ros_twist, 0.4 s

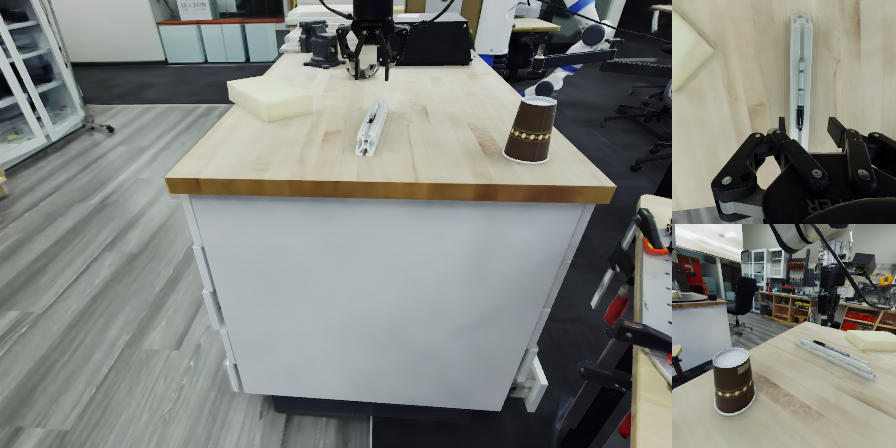R 686 -99 132, 7 -16 -98, -93 -36 -1, 58. Camera 276 635 332, 47 -67 -57, -83 -56 -2

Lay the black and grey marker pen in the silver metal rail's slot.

twist: {linear: {x: 0.000, y: 0.001, z: 0.009}, angular: {x: 0.00, y: 0.00, z: 0.00}}
gripper: {position: 0.058}
